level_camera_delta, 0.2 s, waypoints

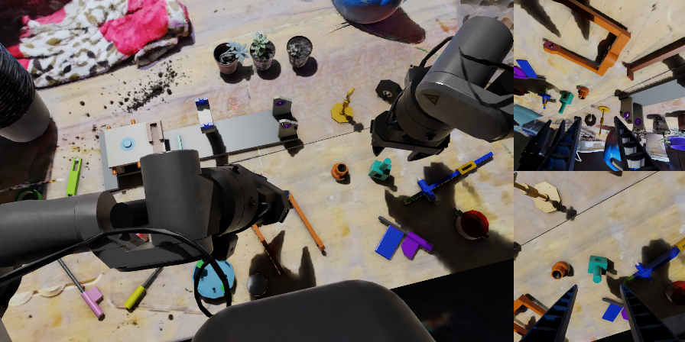R 251 733 269, 0 100 0, 99 0 -16, 55. L 29 697 200, 42 85 31, -81 20 56, 41. Camera 841, 0 95 31, 100 0 0

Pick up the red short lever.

R500500500500500500499 L469522491503518520499
